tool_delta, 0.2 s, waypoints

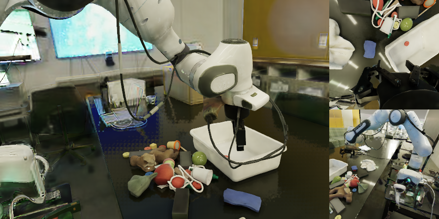R 230 340 675, 15 96 23, 16 -26 95, 87. Camera 528, -2 30 95, 100 7 0

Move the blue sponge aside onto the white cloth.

R501465495510505514499
